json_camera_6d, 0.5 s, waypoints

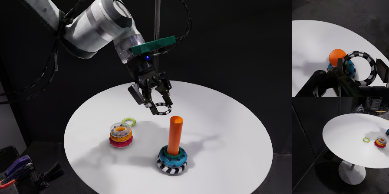R 49 31 565, 47 88 -2, -72 37 -59, 60. Camera 542, 0 -87 -49
{"arm": {"position": [0.049, 0.031, 0.565], "rotation": [0.513, -0.287, -0.809, -0.720, 0.370, -0.588], "gripper": 0.060}}

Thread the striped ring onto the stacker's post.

{"arm": {"position": [0.099, 0.056, 0.581], "rotation": [0.535, -0.297, -0.791, -0.719, 0.331, -0.611], "gripper": 0.019}}
